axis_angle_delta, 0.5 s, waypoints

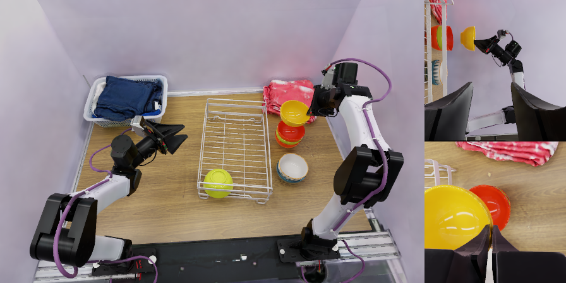R 440 -377 211, 64 3 -77, -14 -98 -16, 5. L 339 98 263, 66 -75 6, 2 10 100, 50. Camera -134 25 896, 56 -3 -83, -6 -100 0

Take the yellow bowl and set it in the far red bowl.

right position: -0.1 -1.3 -3.9; rotation: -0.12 0.99 -0.12 3.2; gripper: 0.0
left gripper: 5.0
